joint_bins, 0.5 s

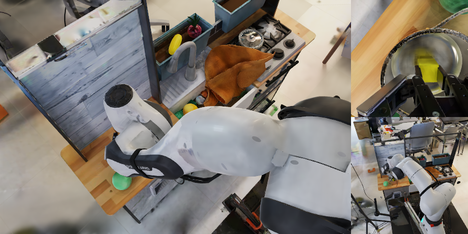R joints 28 74 -13 -67 18 138 56, 687 228 36, 0 0 -100, 72 70 0, 29. Camera 345 360 944, 34 -30 -89, -67 -74 0

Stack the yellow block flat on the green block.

127 95 123 103 129 120 140 1
